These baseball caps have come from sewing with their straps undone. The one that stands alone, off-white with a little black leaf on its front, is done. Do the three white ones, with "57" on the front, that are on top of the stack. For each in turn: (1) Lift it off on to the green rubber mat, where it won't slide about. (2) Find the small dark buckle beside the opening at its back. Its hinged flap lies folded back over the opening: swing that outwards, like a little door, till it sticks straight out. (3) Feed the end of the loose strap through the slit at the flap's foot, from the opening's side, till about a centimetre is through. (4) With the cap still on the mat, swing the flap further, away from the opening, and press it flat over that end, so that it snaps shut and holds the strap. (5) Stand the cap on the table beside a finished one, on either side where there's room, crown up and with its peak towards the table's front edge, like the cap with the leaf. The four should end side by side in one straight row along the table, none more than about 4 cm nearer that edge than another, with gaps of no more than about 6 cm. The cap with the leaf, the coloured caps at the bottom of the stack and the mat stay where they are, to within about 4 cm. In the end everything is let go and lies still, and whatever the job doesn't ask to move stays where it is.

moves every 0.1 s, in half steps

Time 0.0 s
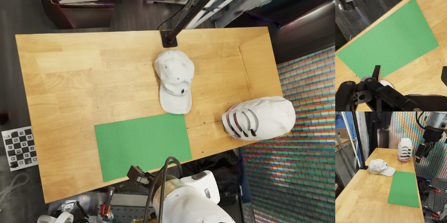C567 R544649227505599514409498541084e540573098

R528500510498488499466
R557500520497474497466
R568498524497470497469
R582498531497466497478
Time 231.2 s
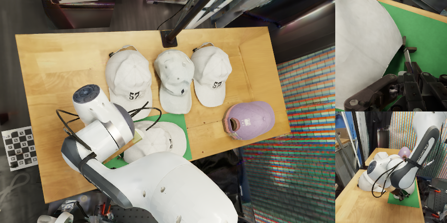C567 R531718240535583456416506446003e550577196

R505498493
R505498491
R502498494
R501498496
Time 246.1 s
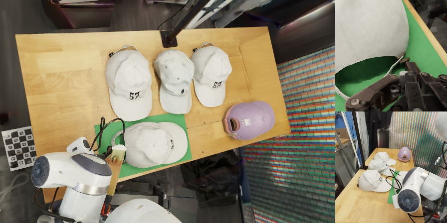C567 R535718229565576495478513403000e542569184

R505486493488438498500
R504484495489438496500
R504484495491438497500
R504484495491440497500
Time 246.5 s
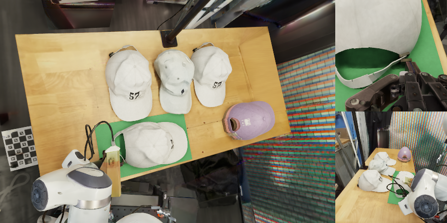C567 R536718228565575512511507401000e542567180

R502484494490440499500
R504484495490448499500
R506486496492454497500
R506488500494468498500
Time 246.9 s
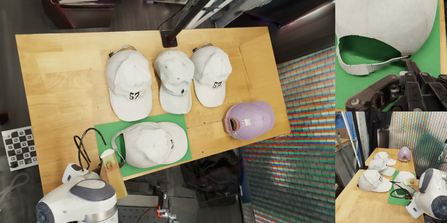C567 R536717228562575525534503406000e542565175

R508492503496480499500
R507496505498490499500
R507498505497494501500
R507500505
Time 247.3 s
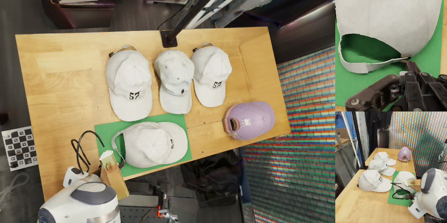C567 R537717228561574527539502408000e542564174

R509502505
R511502506
R511502506
R511502506
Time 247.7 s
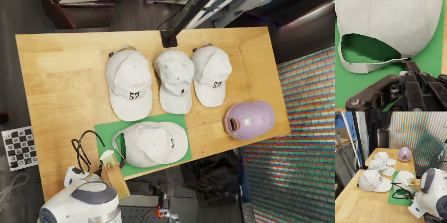C567 R537717228561574528539502408000e542564174

R511500504
R511500506
R513500506
R513500506
R511500506
R511500504
R511500504
R506490502
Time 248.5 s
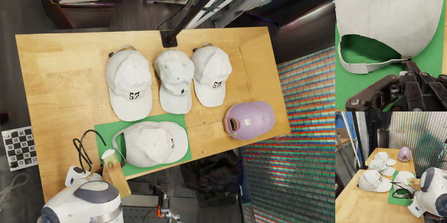C567 R538718229561575528540502408000e542564174

R500482500
R493474495
R484466490
R485470488
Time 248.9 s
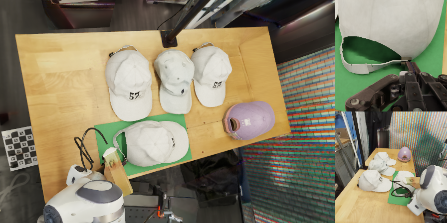C567 R539715230560575527540501408000e542563171

R486476487
R486484487
R486490485
R484492484
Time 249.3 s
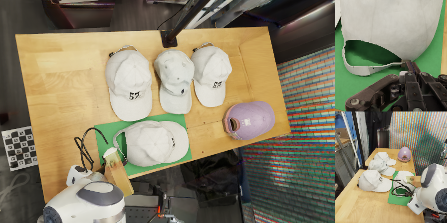C567 R539714230560575528540502408000e542562169

R484492486
R487492489
R491492495
R499494497
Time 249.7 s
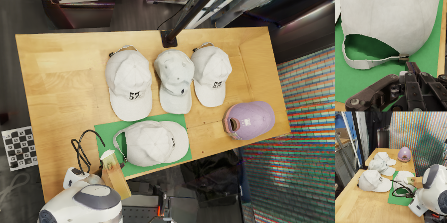C567 R536713228559576527540501408000e541562167

hold
R504500501
hold
hold
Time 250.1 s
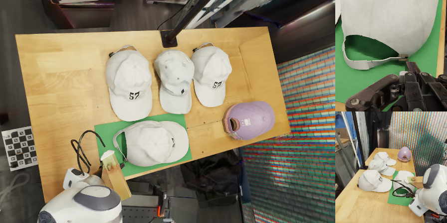C567 R537713228560575528540502408000e541562167

hold
hold
hold
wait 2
R497470501
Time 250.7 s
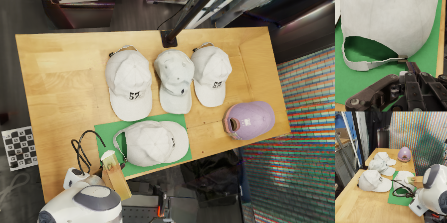C567 R537713228560575527540501408000e541562165

R497436501
R499400504
R500372506
R512368508507496498500
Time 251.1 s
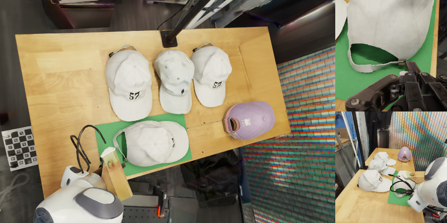C567 R535702229560576524538498408000e541559154

R525374509507494498500
R538400511503500510500
R547424516499506521500
R555448523495510534540
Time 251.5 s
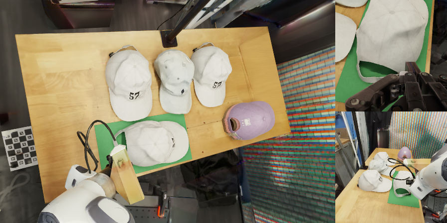C567 R539688231557579523537500407001e543559136

R557466532491512544540
R559480537492514548540
R561490542492514548538
R564496548492516548530
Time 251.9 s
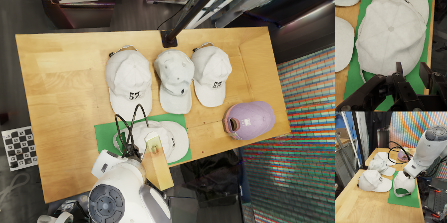C567 R547684235542589515530501405028e548559131

R566496553490516547521
R563494556491516545513
R557496556493514540505
R549502553493512533500
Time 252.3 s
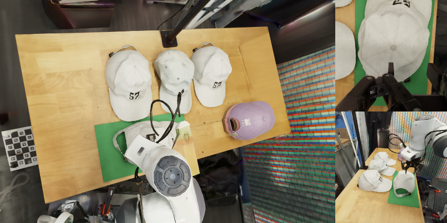C567 R555683239521598506522502402050e552558133

R536506544495508521500
R531506538496506518500
R529506533497506516500
R529504531497506514500
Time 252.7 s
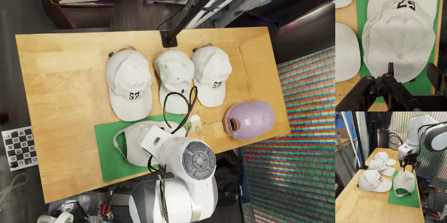C567 R559683244509600503518502402050e554558139

R530502529495506513500
R529502527496506511500
R529502525494506511500
R530502523494506511500
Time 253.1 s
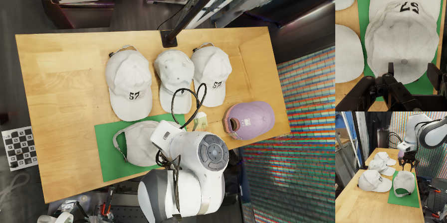C567 R561683246504600502516502401050e555558141

R527502520495504509500
R521502518496504505500
R516502514
R515502512
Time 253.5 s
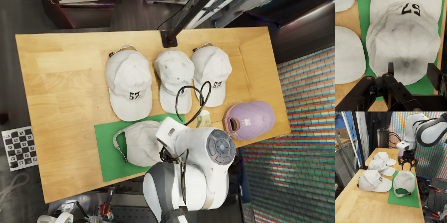C567 R563683247500600501515501401050e556558144

R514502509
R514500509
R512500508
R511500506
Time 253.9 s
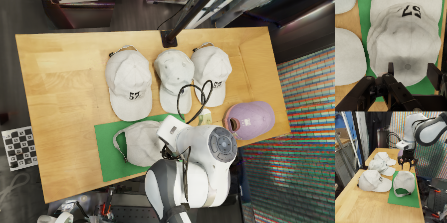C567 R564683248500600500514500401050e556558145

R507502505
hold
hold
hold
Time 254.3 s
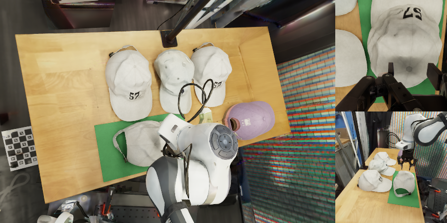C567 R565684249500600500514500401050e556558147

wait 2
R493524495502504501500
R487550494502510501500
R487570494502508501500
R489582496503508499500
R491574497
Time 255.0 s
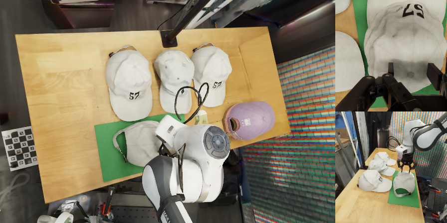C567 R564691248499600499512499401050e555558151

R490560499
R489538501
R489520501
R489510501504502499460
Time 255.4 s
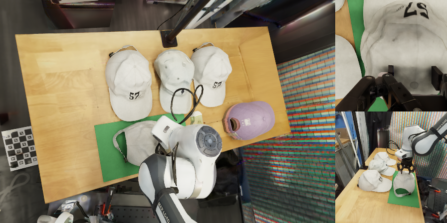C567 R564697248499600498511498401049e555559156

R491504501504502499460
R490504499504502499460
R490504499504502499462
R492504497503502499471
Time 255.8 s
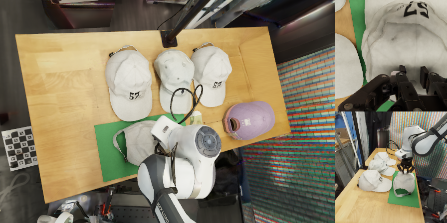C567 R563697248499600499511499401019e555559156

R495504496503502499480
R497502497503502499483
R499500497501502498483
R501498498500502500483
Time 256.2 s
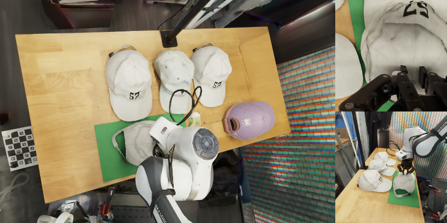C567 R563698248500600500510500401017e555559157

R503496499
R503496499
R503496499
R503496499
R503466499
R502436501
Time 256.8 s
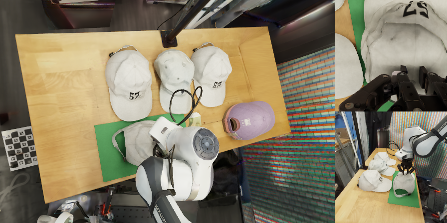C567 R563697248499600500509500400017e555559155

R503408499
R503390499
R503414499
R503444499
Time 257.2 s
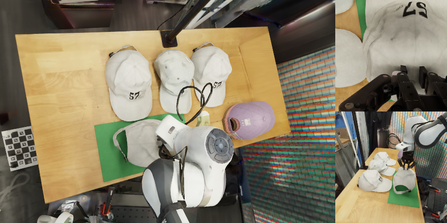C567 R562685248499600502509502400017e555558146

R503474497
R505492498
R505498498495498496490
R505498498495498496490
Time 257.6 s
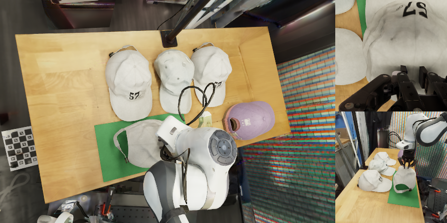C567 R562683248499600502509502400017e555558144

R504498501
R503496503
R502496505
R502500505
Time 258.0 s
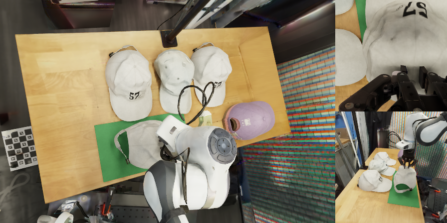C567 R563682247500600500510500400017e555558144

R501502504
R501504503
R499504502
hold
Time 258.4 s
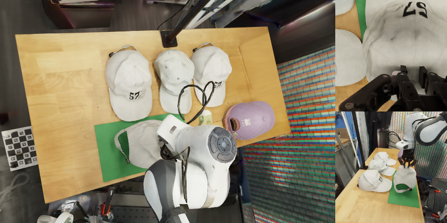C567 R563682248500600500510500400017e555558144

hold
hold
hold
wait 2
R469498504502514501490
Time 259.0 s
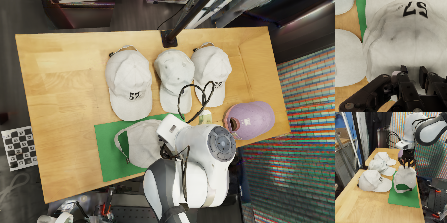C567 R563683248500600500509500400017e555558145

R440498507502528501490
R438498508502528501490
R425498510501534503490
R416498511501540504490
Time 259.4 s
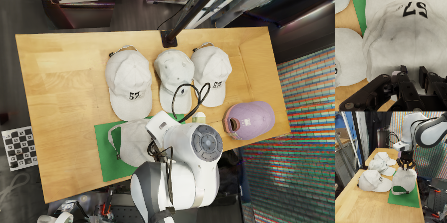C567 R555682249502600500494500400017e553558145

R427500511501534504490
R418500512501536504490
R411500512501540504490
R425500510500534506490
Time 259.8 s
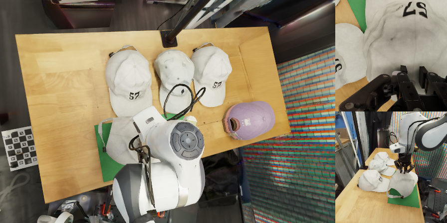C567 R544682250502600500476501403017e551558146

R416500511500536506490
R411500512500540506490
R425500510501534504490
R416500511501536504490
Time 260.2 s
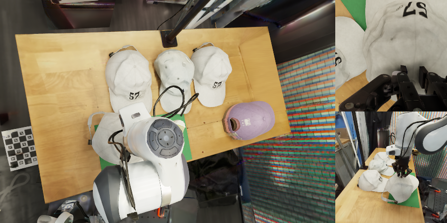C567 R534682252502600501461502408017e550558148

R411500513498542506490
R427500511498534506490
R422502517498538506490
R418502522498542506490
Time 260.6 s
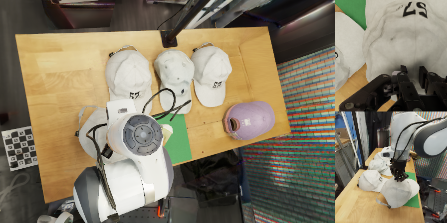C567 R523681254502600501442502418017e548558152

R412504535498548506490
R408504544498550506490
R415508557497546503490
R421510568497542503490
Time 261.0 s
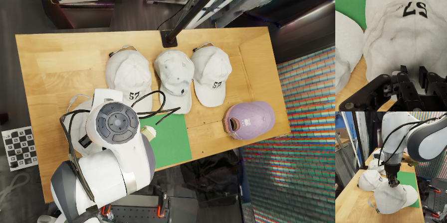C567 R512681259500600502426501433017e546559158

R444510557496528501490
R454512566496526501490
R459512575496526499490
R464510568498524499490
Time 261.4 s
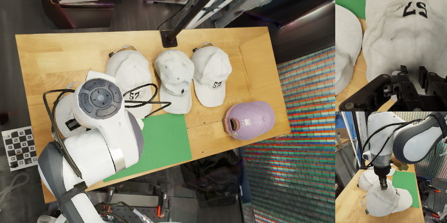C567 R504682270500600501416501447017e544562170

R463512576498524499490
R462514580498524499490
R465512577496522499490
R465514583496524499490
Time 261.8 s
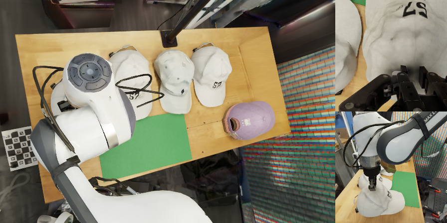C567 R499683280500600501409500457017e543567180

R465514589496524499490
R469514582498522499490
R468516586499524497490
R467520588499526497490
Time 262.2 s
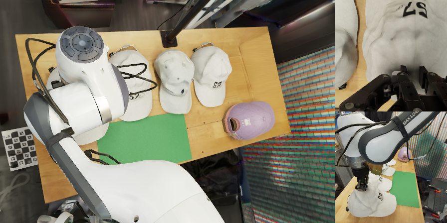C567 R495684292499600501405499469017e541573190

R471518579499522497490
R474532563499516497490
R482548547497510497490
R488554530498506495490
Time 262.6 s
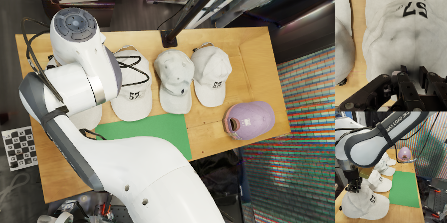C567 R492688300498600500402498478017e539579197

R492556516
R494546511
R495534507
R495520509
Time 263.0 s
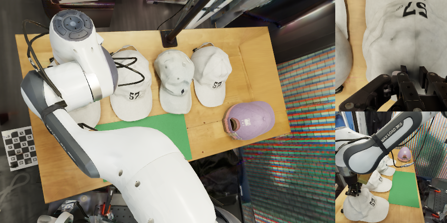C567 R492695301499600498402499479017e538583201

R495510509
R495506507505498498533
R495506507505498498533
R496506505505498498532
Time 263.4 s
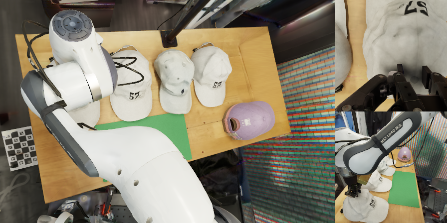C567 R491695302499600499402499479030e538584201

R497506503503498497524
R498506499501498498516
R500504500500500500507
hold
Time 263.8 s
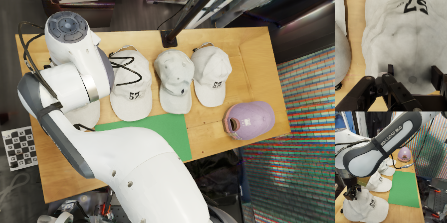C567 R491696302500600500402500479050e537584201

hold
hold
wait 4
R499470497
R499442496
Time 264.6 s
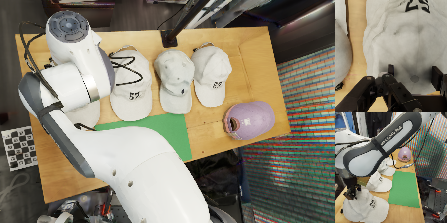C567 R491696303500600500402501479050e537584201

R501416490
R503396480
R502416475
R500442475
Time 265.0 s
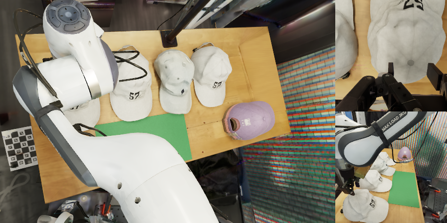C567 R491684304501600502402501479050e537580198

R500472477
R501490479494498500500
R500496481494498500500
R500496481
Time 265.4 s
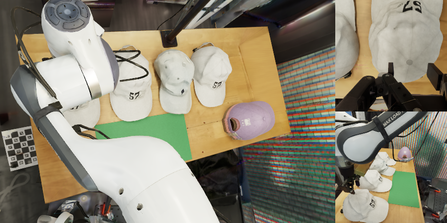C567 R492682303501600502402501479050e537579197

R499494485
R499492489
R502492494
R503494497
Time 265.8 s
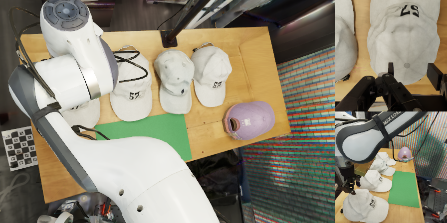C567 R491682301501600500402501479050e538579197

R503496499
hold
hold
hold
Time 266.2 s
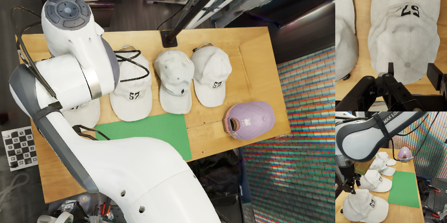C567 R491681301500600500402500479050e538579196

hold
hold
hold
hold
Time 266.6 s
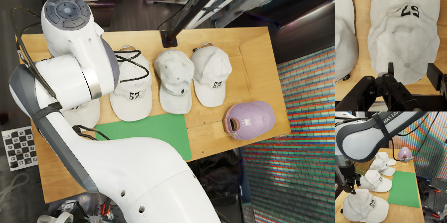C567 R491682301501600500402500479050e538579196

hold
hold
hold
hold
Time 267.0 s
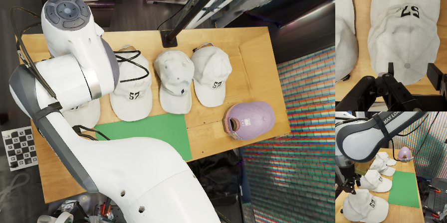C567 R491682301501600500402500479050e538579196

hold
hold
hold
hold
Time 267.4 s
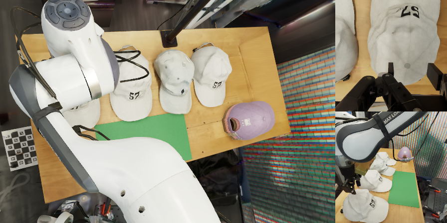C567 R491682301501600500402500479050e538579196

done
